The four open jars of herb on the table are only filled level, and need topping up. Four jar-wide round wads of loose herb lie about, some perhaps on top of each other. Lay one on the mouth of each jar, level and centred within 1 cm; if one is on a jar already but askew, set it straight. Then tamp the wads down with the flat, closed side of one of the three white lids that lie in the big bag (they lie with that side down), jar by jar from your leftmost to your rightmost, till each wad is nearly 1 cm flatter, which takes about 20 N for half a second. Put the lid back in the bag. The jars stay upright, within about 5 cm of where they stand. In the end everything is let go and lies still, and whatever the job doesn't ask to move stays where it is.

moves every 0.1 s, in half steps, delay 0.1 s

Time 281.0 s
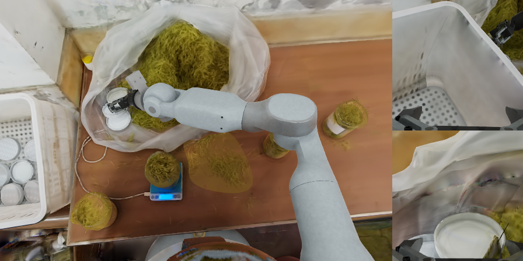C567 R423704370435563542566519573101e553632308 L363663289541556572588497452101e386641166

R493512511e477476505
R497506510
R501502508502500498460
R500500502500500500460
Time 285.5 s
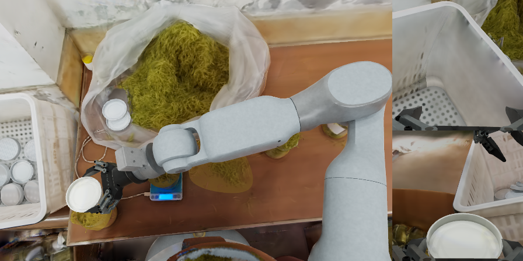C567 R424665271417549474471503596087e571603308 L363663289541556572588497452101e386641166

R488528448501476506490e475540507
R491526459500482502490e479540505
R494530487
R496538503
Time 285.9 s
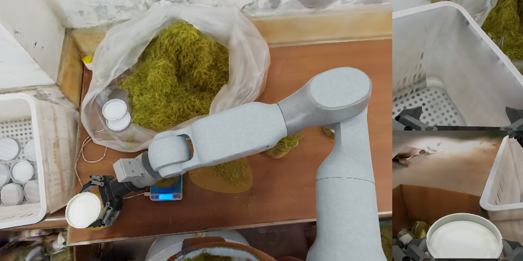C567 R423670263420547463459501591087e567609309 L363663289541556572588497452101e386641166

R500536500
R500530500
R502528502e504532499
R504530502e504532499
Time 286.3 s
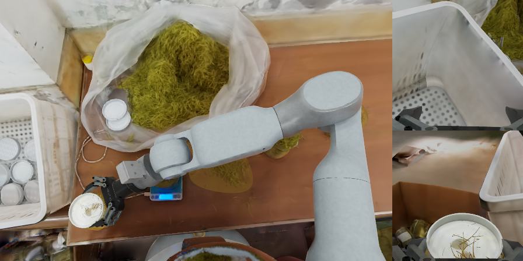C567 R423676263419546463459501591087e567612309 L363663289541556572588497452101e386641166

R506530503
R508532503
R510534503
R512538502
